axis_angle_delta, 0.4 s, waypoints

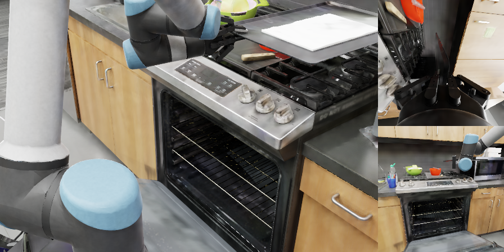R 631 3 270, 63 -76 11, -6 10 99, 7. Camera -404 -338 649, 77 36 -52, 43 -90 0

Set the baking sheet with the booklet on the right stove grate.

position: -1.7 0.3 -11.2; rotation: -0.76 0.65 0.03 0.6; gripper: 0.0
